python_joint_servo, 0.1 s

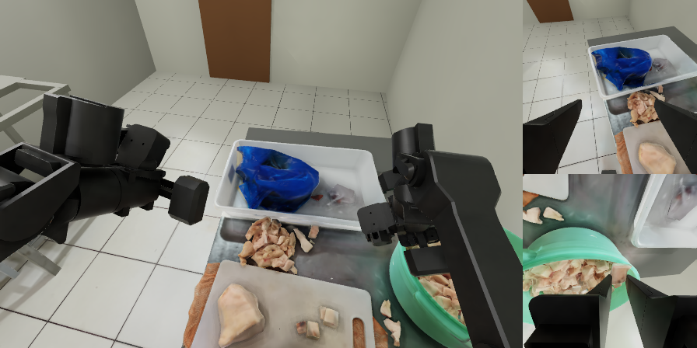R joints 12 126 129 -73 22 -105, 500 -191 192, 40 -30 -87, 87 43 25, 15. L joints -1 70 74 -44 1 -1, 354 223 293, 78 -2 -63, -1 -100 1, 86. Camera 143 -25 605, 65 28 -71, 40 -92 0
right.servo_j([0.213, 2.200, 2.260, -1.269, 0.384, -1.838])
right.gripper.move(0.015)
left.servo_j([-0.014, 1.213, 1.296, -0.763, 0.010, -0.010])
left.gripper.move(0.086)

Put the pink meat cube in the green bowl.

right.servo_j([0.092, 2.141, 2.131, -1.117, 0.360, -2.131])
right.gripper.move(0.014)
